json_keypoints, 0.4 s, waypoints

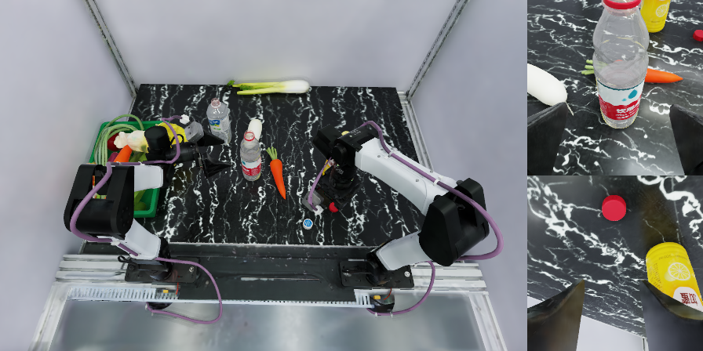R 215 -208 132, -1 -2 -100, 72 69 -2, 49. L 319 142 164, 32 -94 -7, -95 -32 -2, 88. Camera -198 8 884, 52 1 -85, 2 -100 0
{"right": {"points": [216.8, -206.6, 252.0, 190.3, -232.3, 132.8, 240.0, -184.6, 131.4]}, "left": {"points": [279.6, 254.8, 172.6, 267.6, 124.2, 163.0, 369.5, 159.2, 164.7]}}

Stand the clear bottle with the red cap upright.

{"right": {"points": [216.8, -206.6, 252.0, 190.0, -232.6, 132.8, 240.4, -184.2, 131.4]}, "left": {"points": [278.5, 254.8, 170.7, 266.3, 124.1, 161.2, 368.5, 159.2, 162.3]}}
